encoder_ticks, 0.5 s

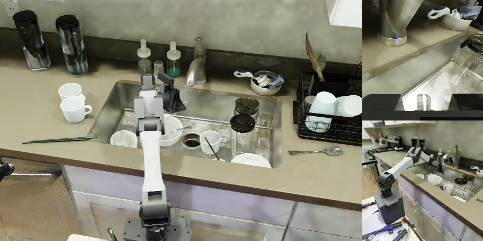R joints 17 164 133 -12 61 27, 625 46 -43, 59 -73 -34, -71 -67 22, 17. Camera -551 -181 993, 72 14 -68, 19 -98 0
2241,3916,3556,1907,2742,2356,17

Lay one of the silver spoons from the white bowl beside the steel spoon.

2230,3882,3511,1900,2738,2233,0
